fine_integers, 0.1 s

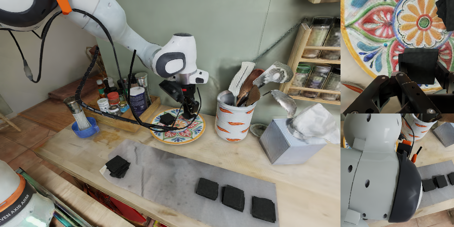R 612 -268 62, 4 -3 -100, 53 85 0, 45. Camera 34 -536 524, 68 44 -58, 49 -87 -7
61234,-26799,6226,8598,29712,-251,4524

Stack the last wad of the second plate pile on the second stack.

56007,-27138,10143,10252,29633,1,3371
